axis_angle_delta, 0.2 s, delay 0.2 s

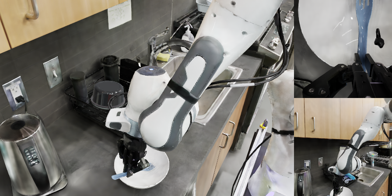R 398 208 82, 11 18 -98, -93 36 -4, 15. Camera 107 600 726, 40 -69 -60, -87 -50 0

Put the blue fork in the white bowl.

position: 0.4 0.0 -0.4; rotation: -0.92 -0.38 -0.11 0.4; gripper: 0.0
